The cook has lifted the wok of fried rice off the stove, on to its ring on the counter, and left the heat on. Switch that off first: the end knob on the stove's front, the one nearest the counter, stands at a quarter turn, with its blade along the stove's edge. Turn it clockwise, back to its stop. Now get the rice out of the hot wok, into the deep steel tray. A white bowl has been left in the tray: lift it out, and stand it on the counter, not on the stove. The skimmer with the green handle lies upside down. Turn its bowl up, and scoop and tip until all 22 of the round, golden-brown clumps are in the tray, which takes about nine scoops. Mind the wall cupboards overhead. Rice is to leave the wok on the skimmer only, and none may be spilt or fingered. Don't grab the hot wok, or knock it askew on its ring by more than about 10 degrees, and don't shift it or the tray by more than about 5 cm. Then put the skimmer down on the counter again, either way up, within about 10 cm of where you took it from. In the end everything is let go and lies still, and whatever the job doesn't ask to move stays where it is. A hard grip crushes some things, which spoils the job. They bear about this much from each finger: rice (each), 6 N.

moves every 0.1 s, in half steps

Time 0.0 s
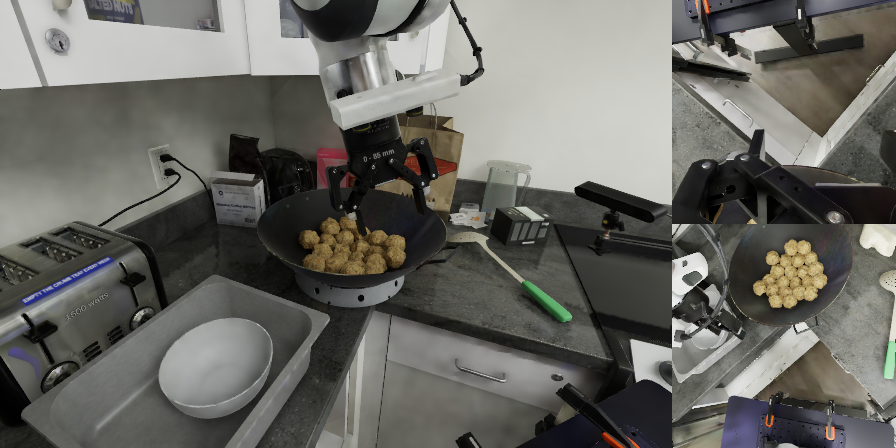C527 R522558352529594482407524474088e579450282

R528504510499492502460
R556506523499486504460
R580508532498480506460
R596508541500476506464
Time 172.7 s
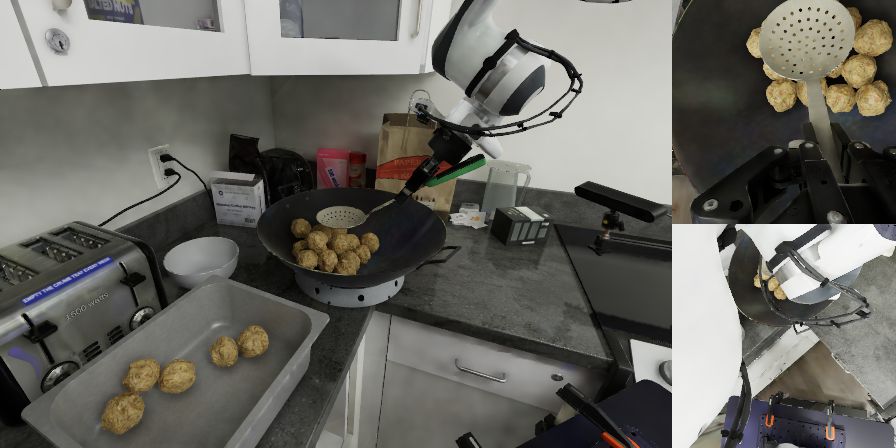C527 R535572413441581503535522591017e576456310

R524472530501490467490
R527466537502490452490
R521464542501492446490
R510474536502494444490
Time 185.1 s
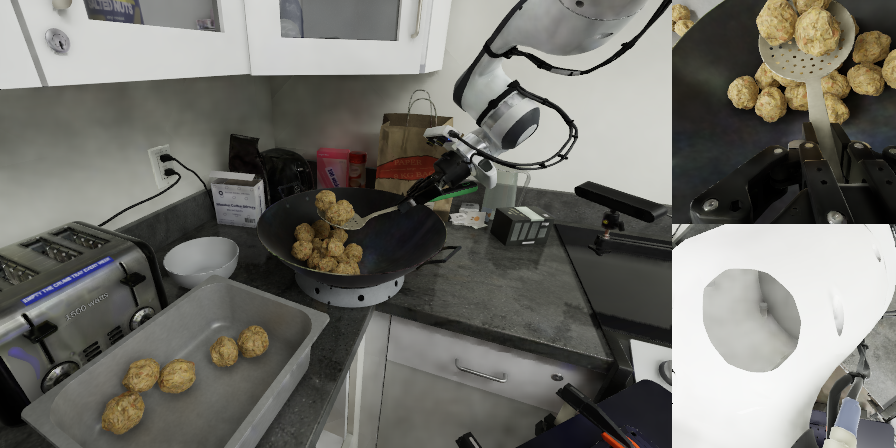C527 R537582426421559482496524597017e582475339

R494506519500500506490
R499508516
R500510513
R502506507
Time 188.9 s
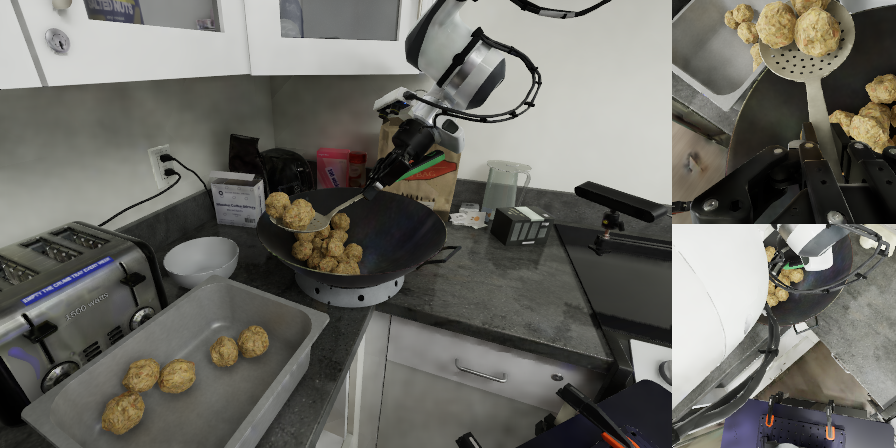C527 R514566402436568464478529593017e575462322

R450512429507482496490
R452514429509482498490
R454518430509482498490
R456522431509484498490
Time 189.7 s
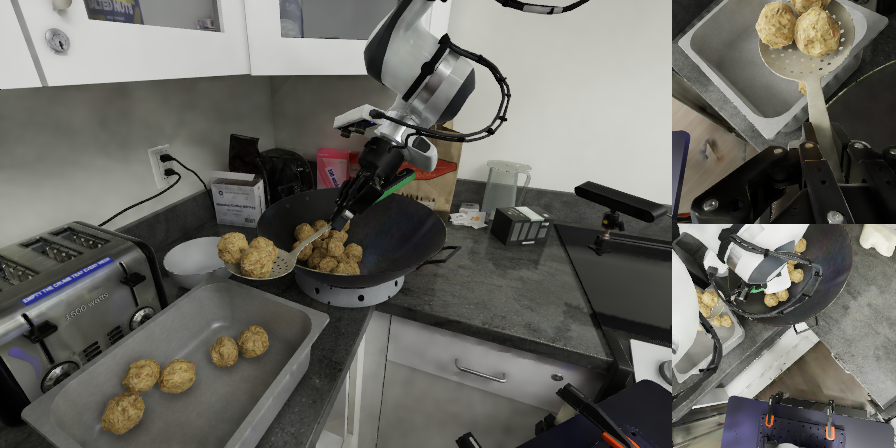C527 R499571379443569455465530589017e571459314

R458524431510486501490
R456524431510486501490
R455522433510488501490
R454518430510488501490
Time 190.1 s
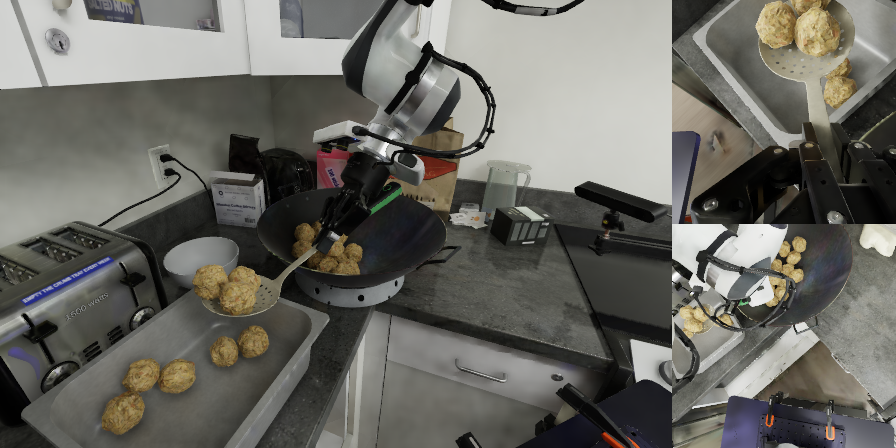C527 R493575365449570451458529586017e570457310

R452518429510488501490
R451514431510490501490
R451520433505490497490
R450526435502490492490
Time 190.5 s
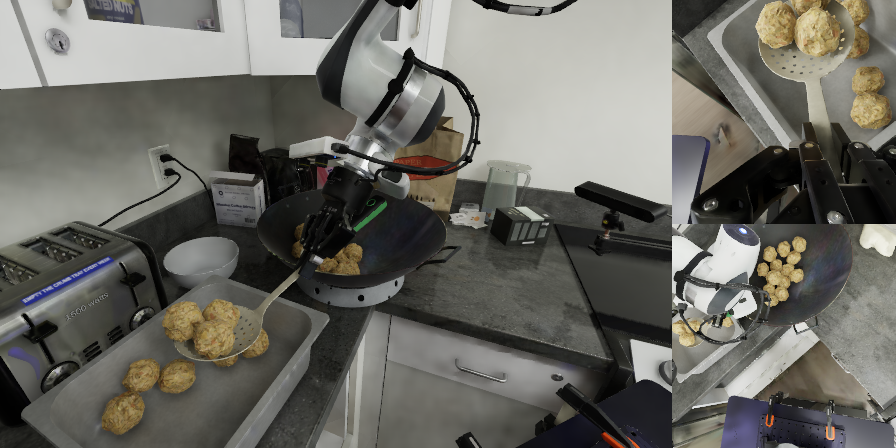C527 R486579352454572448453530583017e568456307

R455526449501492490490
R454542459496494480490
R451558467488494469490
R461556484490494472490
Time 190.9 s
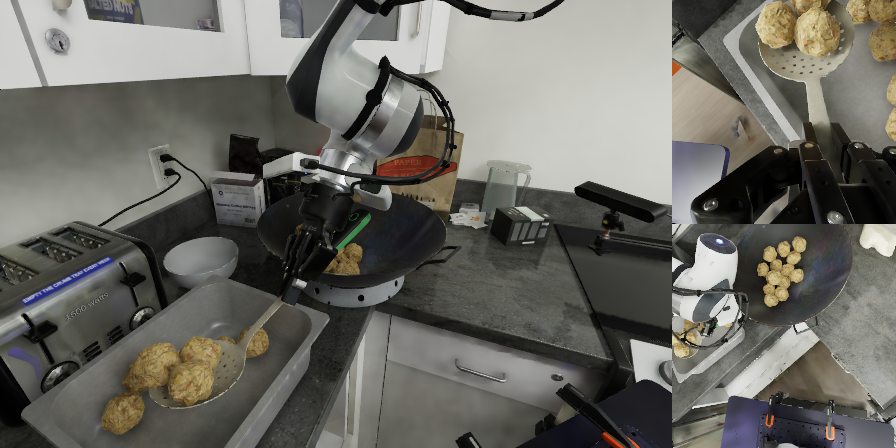C527 R482583341463574443454538580017e564457307

R459558496487496473490
R459554505483500474490
R464544508479504473490e450554569
R466536509475508472490e453554567
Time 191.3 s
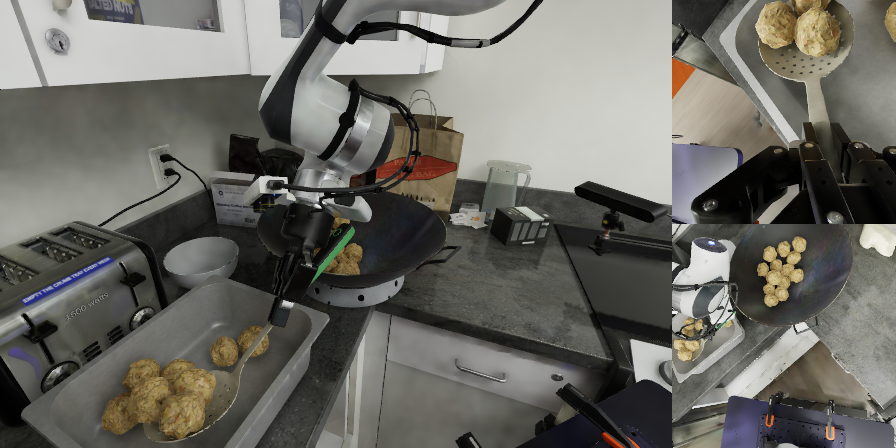C527 R479590338472574438462551577017e558462312

R470528510473512471490
R474522511471516473490
R475516513471516473490
R478514512471518473490
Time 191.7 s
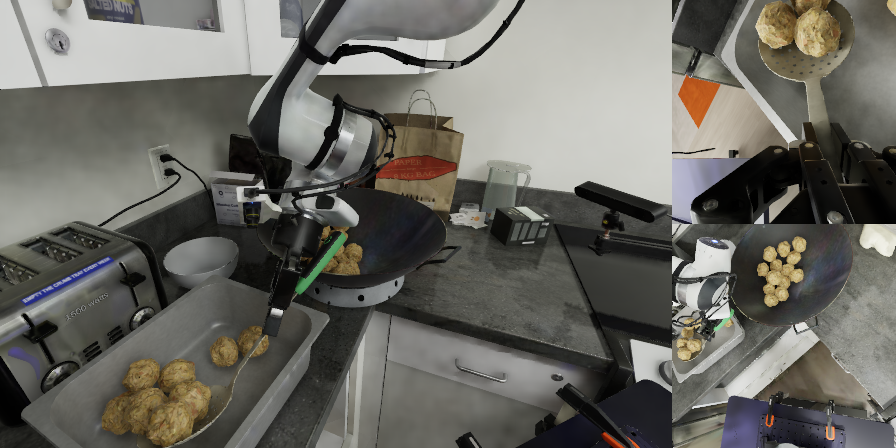C527 R476592336476569431478565573017e554466317

R477508514473518471490
R478504512473520471490
R475498513475520472490
R473494513475520472490
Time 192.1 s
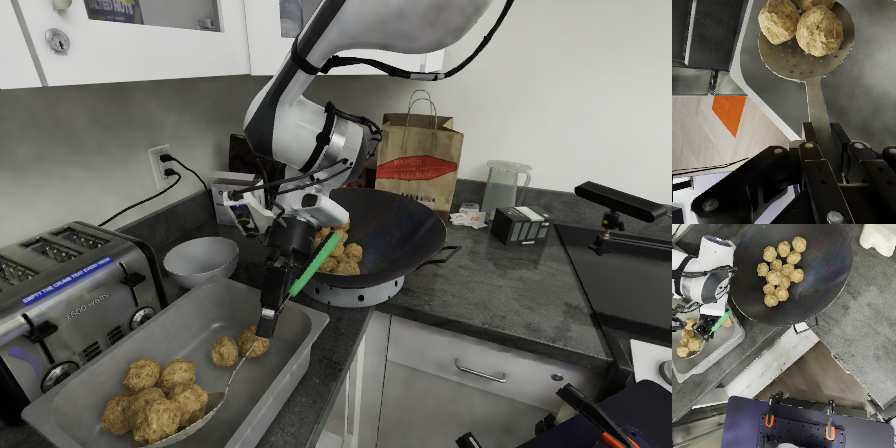C527 R475592335479564426497575566017e552470320

R471492512475522472490
R469490512475522472490
R467490513475524472490
R463488512475524472490
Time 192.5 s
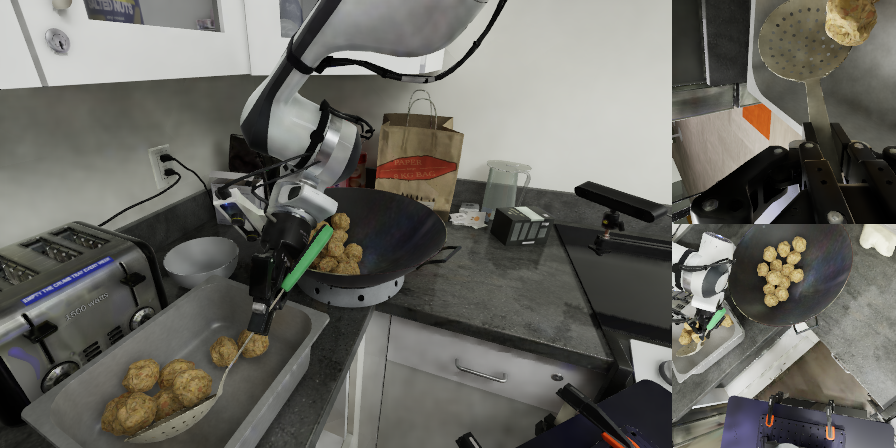C527 R473589334480559422515581557017e550471322

R461486511475524472490
R459484511475522472490
R459474511476520470490
R459468511476520470490
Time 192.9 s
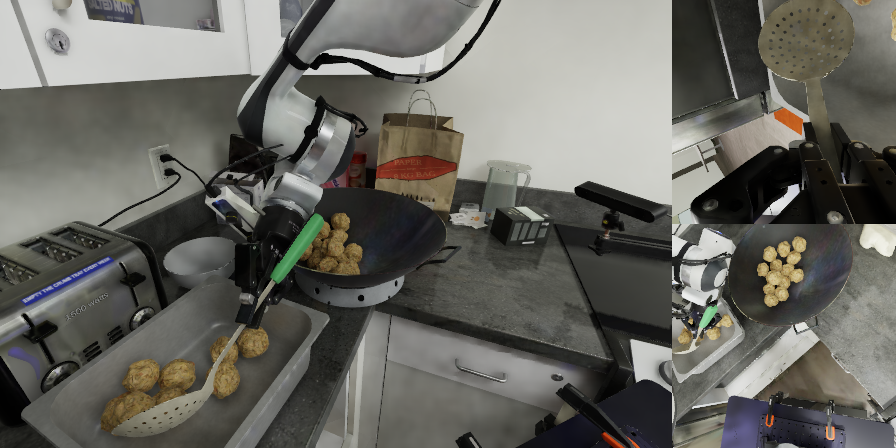C527 R470584333479552417536583543017e549473323

R459452513473518471490
R459442513471516471490
R466460515479510479490
R473486519488506490490
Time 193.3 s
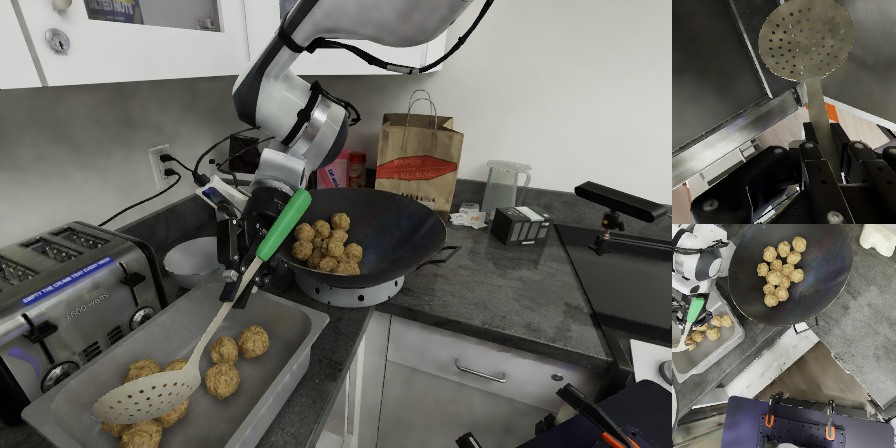C527 R467574332480545413550581531017e549474323

R480508519493502496490
R483516516
R485518516
R485518516
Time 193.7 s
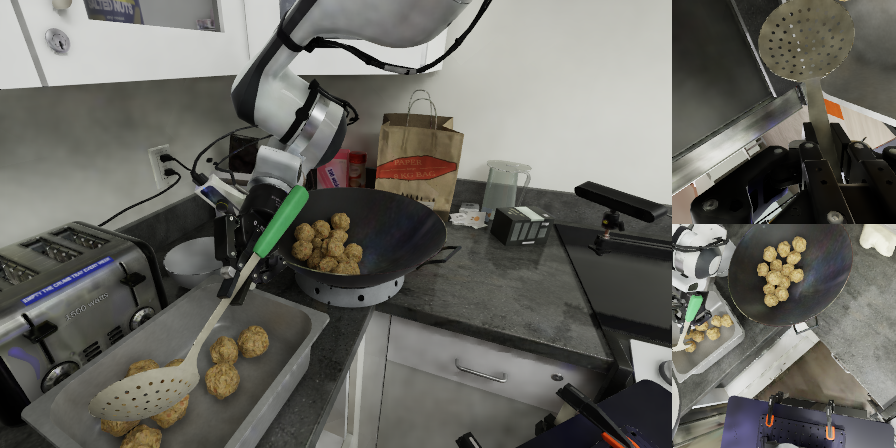C527 R466574332480544413552580529017e549474324

R485516514
R488512511
R492506506
hold
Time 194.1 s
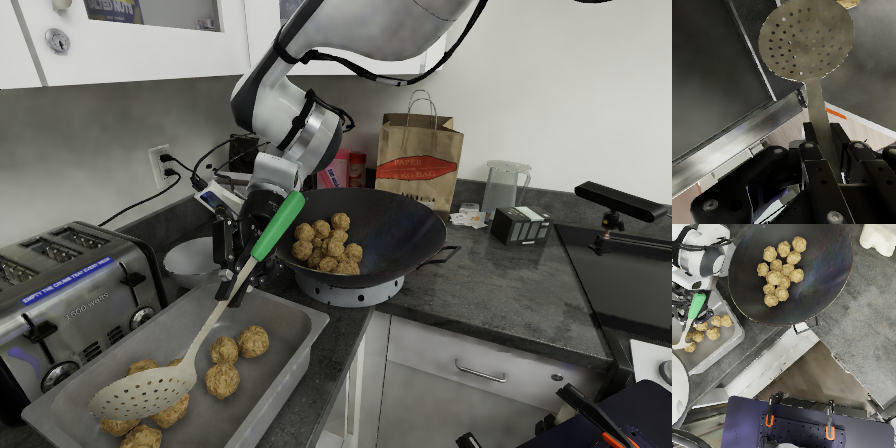C527 R464576334480543412552581528017e547477326

R500496500
R502494499
R505496497
R505496497
R505498497
R505498497
R505498497
R506498495
R506498495
R506498495
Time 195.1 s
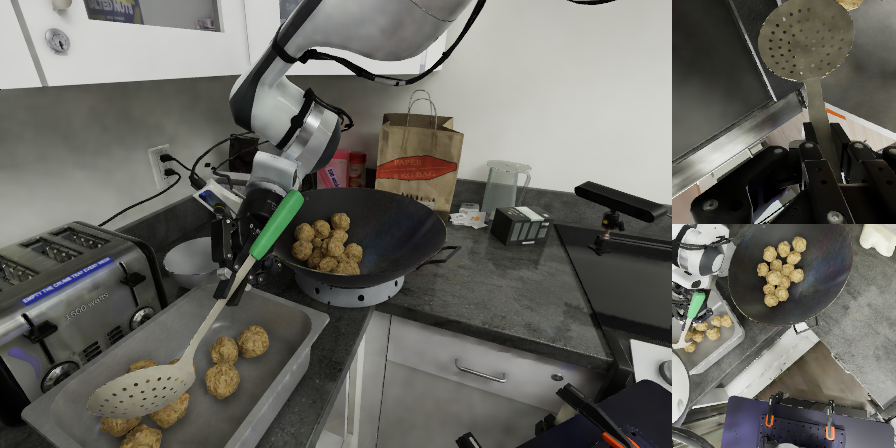C527 R464576335480543412552581528017e546478326

R505498497
R503500497
hold
hold
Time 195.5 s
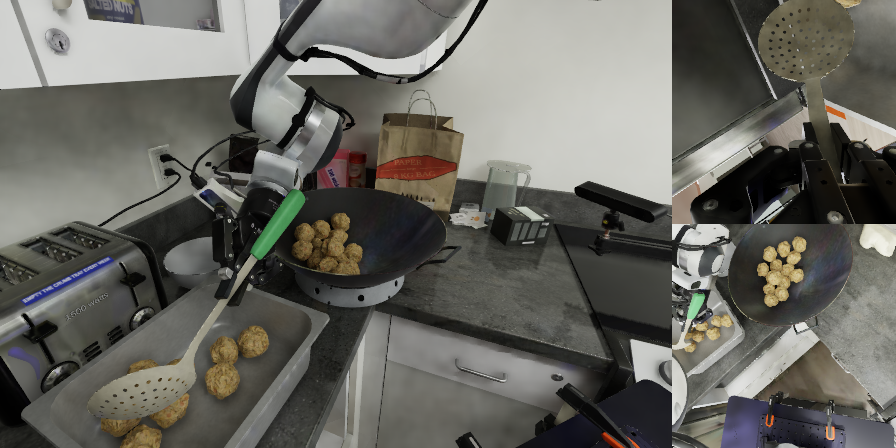C527 R464575334480543412552581528017e547477326

hold
R497502503
R497502503
R497502503
R520474531516498503490
R543446561529494502490
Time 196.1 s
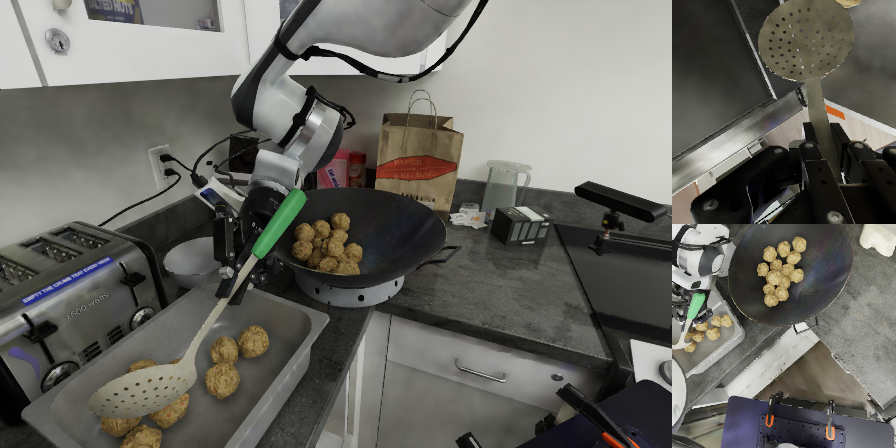C527 R465574335480544413551581529017e548476325

R567420584541492502490
R583402593548490500490
R592394592551490498490
R598398585549492496490
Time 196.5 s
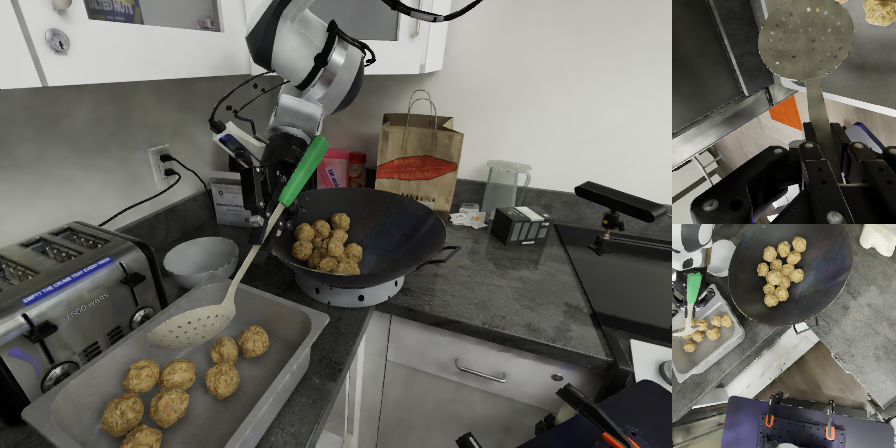C527 R475560350482563424549573549017e555467318

R602406578548494493490
R603414576548494493490
R603422576546494493490
R600428580548494493490
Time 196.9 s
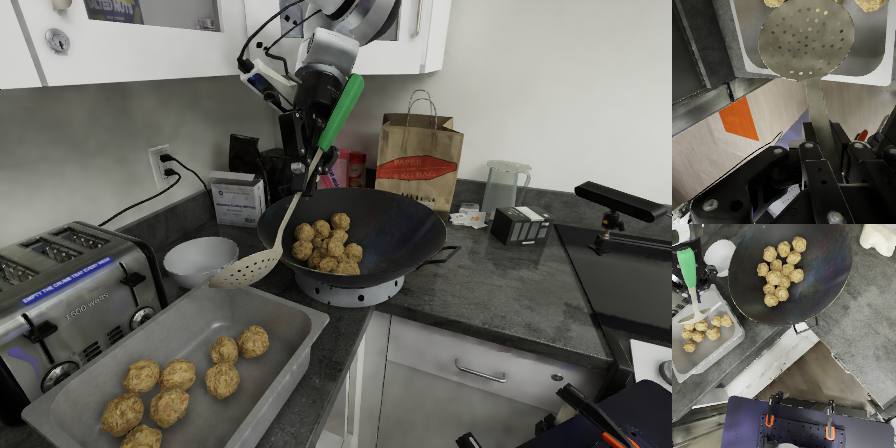C527 R490545361486579440549558565017e565458309

R592448577544494492490
R584466575540496491490
R560486557529496492490
R556512558526496489490
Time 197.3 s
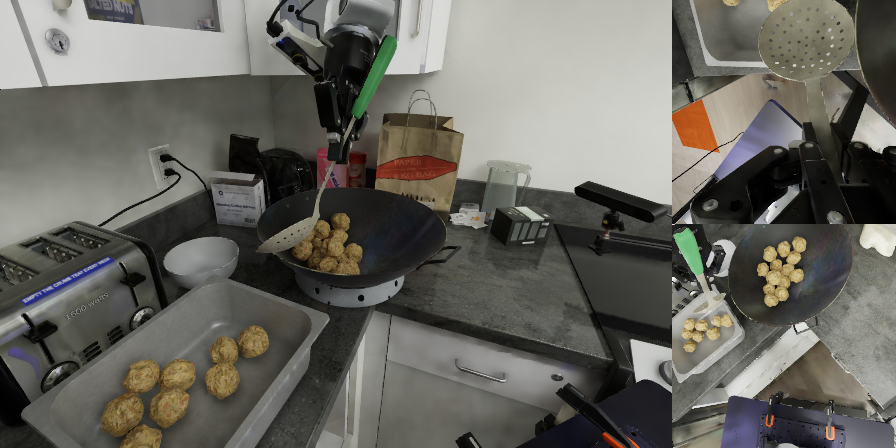C527 R502538371489588455549545575017e571454303

R556530565525494485490
R561540570526494483490
R563546575525494480490
R563548577525494480490
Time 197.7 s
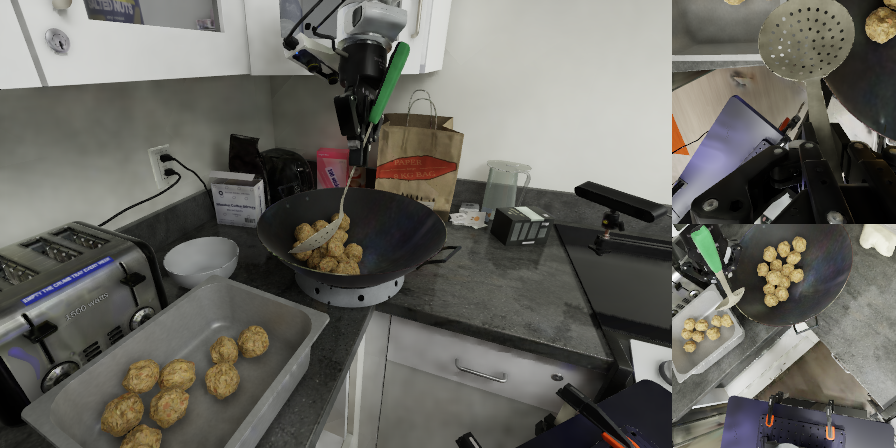C527 R511543379497593464550532580017e572454303

R561548576525494480490
R558552580525492480490
R557554582524490482490
R555554583524490482490
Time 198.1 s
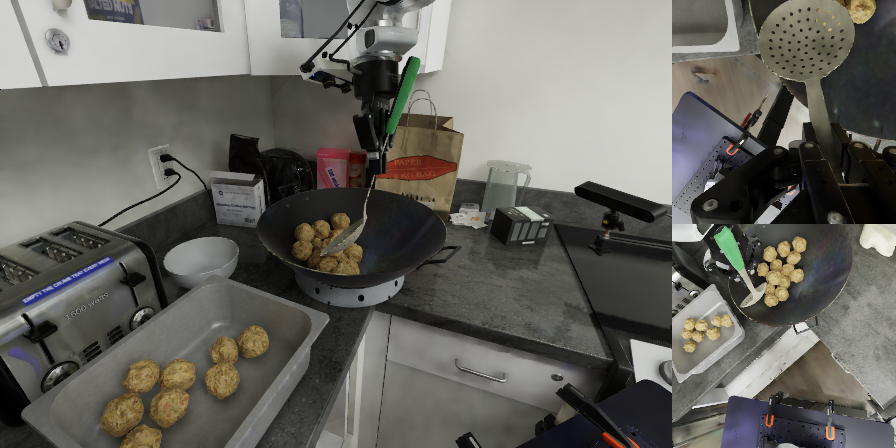C527 R520549388506597475550519584017e572454303

R554554587524490482490
R550554592524488484490
R546552591524486484490
R545552595523484486490
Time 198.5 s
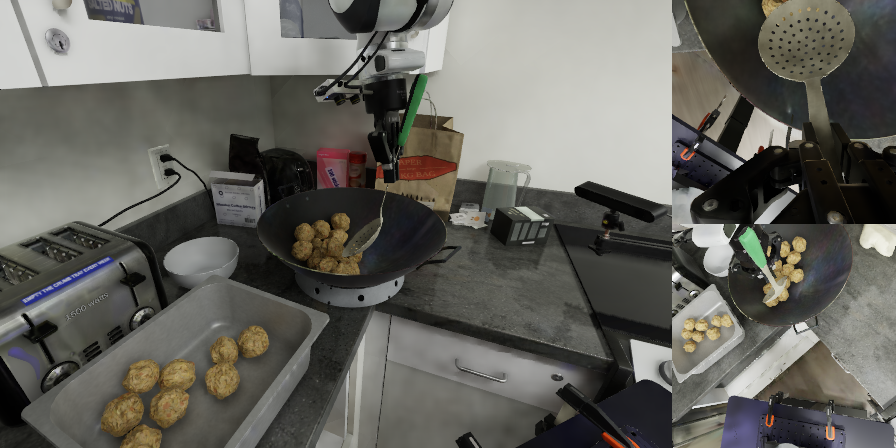C527 R528556398514598485547507588017e571455306

R545552595523484486490
R545550595523482486490
R543554594523482486490
R542558592523482486490
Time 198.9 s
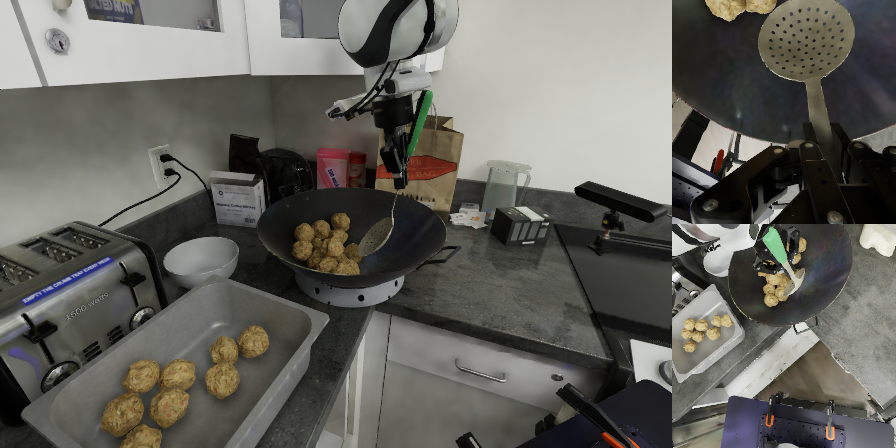C527 R535563409520598496542495591017e570457309

R534554581520484489490
R525554564515488490490
R516554553512490493490
R507558540510492495490
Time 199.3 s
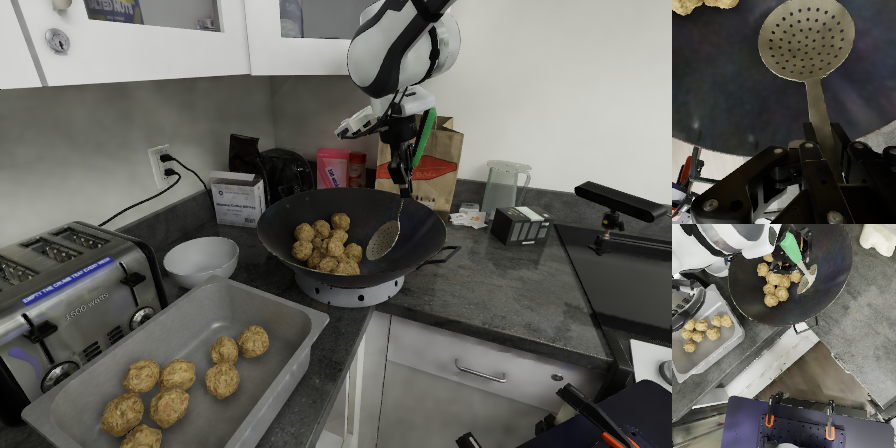C527 R539570415523597503538488592017e569458312

R503558532507492496490
R500546527506494495490
R497528524506496495490
R493514523506498495490
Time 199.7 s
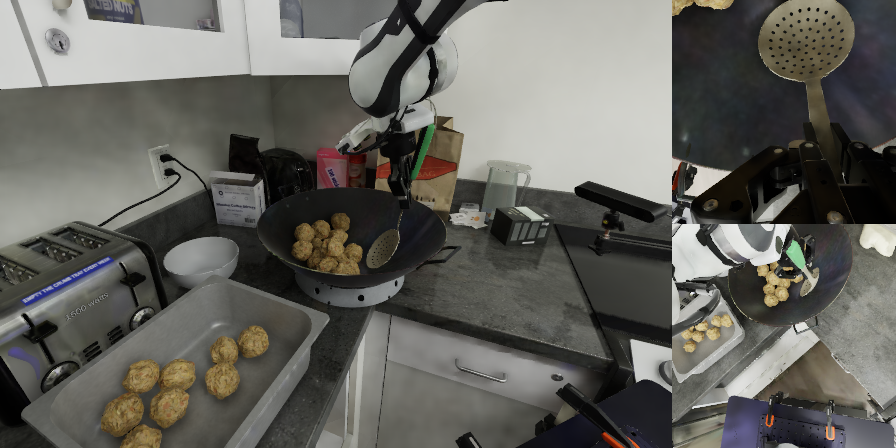C527 R540576416523597504537488592017e567460314

R489506522505498497490
R486506521
R482508520504498501490
R478510518
R474512517502498507490
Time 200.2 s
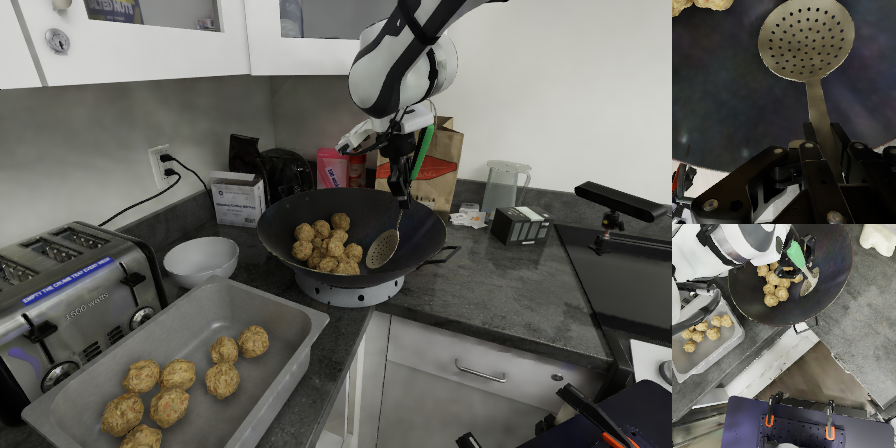C527 R539576416523597504537488592017e567460315

R471514514502498509490
R469518512499496512490
R470520510497494516490
R472522509497494518490
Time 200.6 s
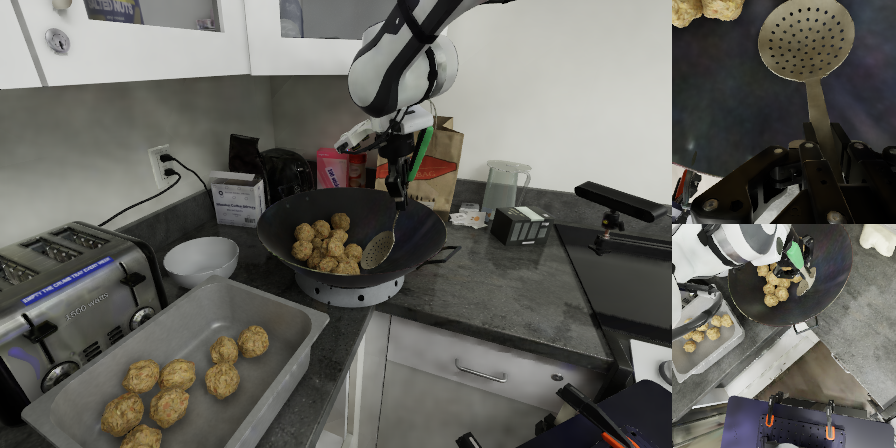C527 R538577416518598503537491592017e568460315

R470524510496492522490
R466520509496492522490
R462516510497492516490
R458510508500494513490
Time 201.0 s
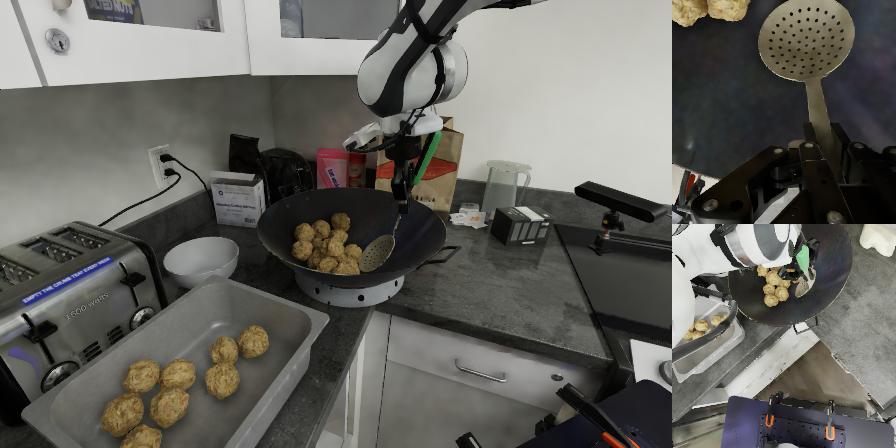C527 R539579416512599500537496593017e569460316

R456508508502494509490
R456508508502494509490
R456508508502494509490
R456506508502494509490
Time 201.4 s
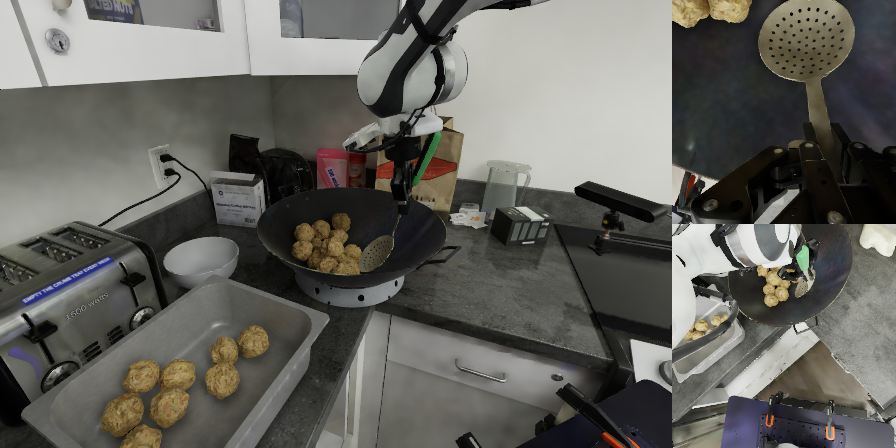C527 R539580416512599500536496593017e569460316

R458506508502494509490
R460502509502496507490
R462502510502496507490
R462502510502496507490
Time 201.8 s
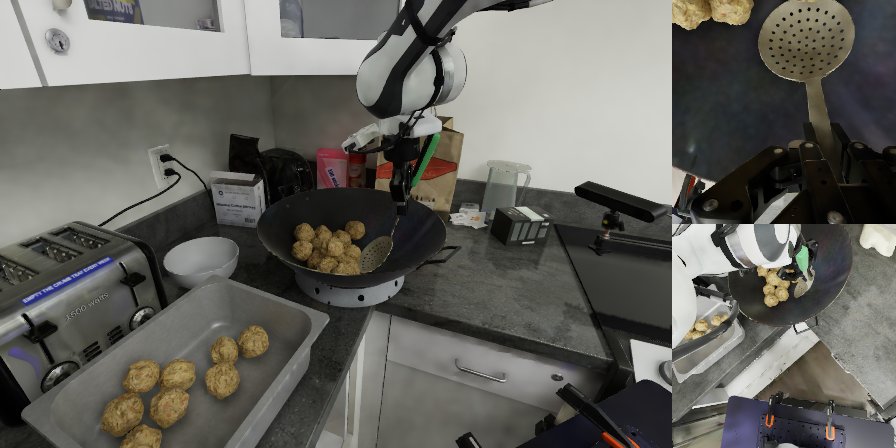C527 R538580416512599500536496593017e569460316

R464502510502496507490
R464500510502496507490
R464500510502496507490
R464500510502496507490
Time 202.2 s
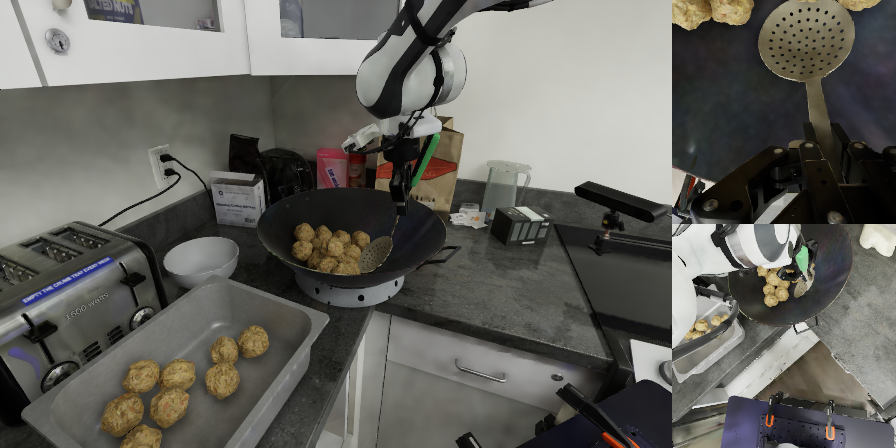C527 R538580415512599500536496593017e569460316

R464500510502496507490
R466510511500494521490
R469518514500492535490
R466526515497486545490
R462524516499484546490
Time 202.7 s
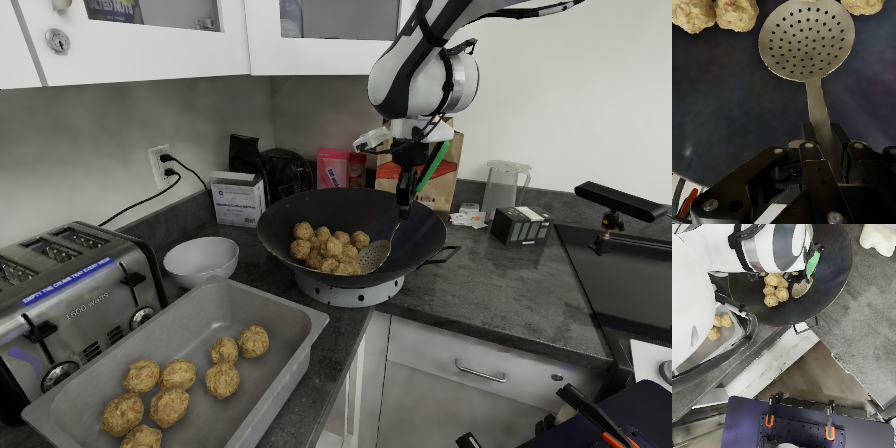C527 R540584416499600497534503594017e571461317

R456512514500486535490
R446506513500484534490
R443502510499482531490
R447498509498484527490
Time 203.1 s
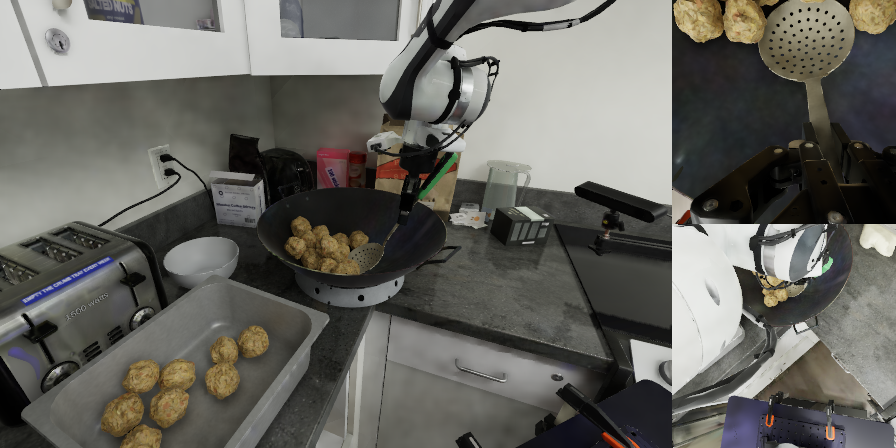C527 R539587417486599496529508595017e573461320

R455500510495478524490
R459502511495472524490
R461498511494478519490
R460494507494484515490
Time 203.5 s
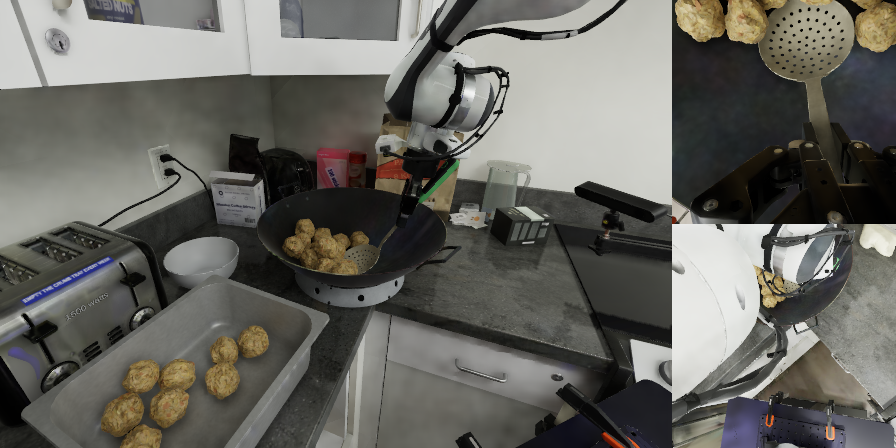C527 R538589418478597494518511598017e574463322

R460488503493490510490
R461482499493492508490
R461482497493494508490
R463482497493494508490
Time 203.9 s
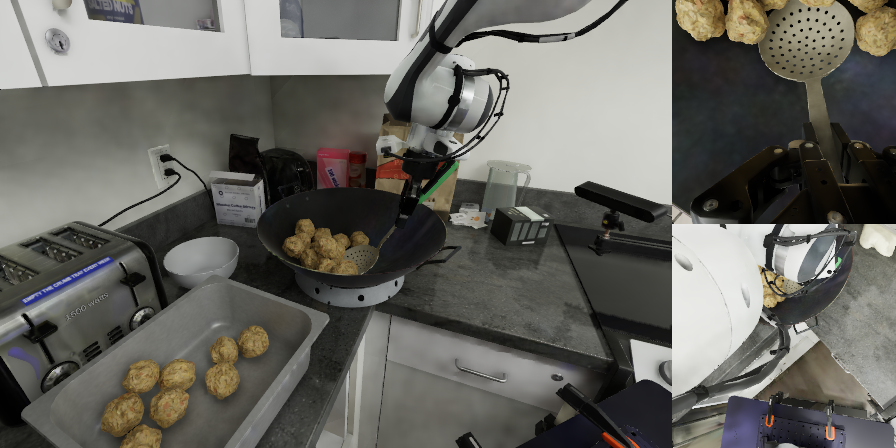C527 R538590418477597493516510598017e574463323

R463482497493496508490
R463482497493496508490
R452484492492500514490
R441486487490504520490
